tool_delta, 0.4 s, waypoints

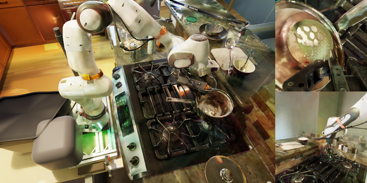R 335 735 513, 25 95 -20, -71 32 62, 12. Camera 1105, 0 80 60, 100 0 0

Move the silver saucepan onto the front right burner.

R613544470492521546488
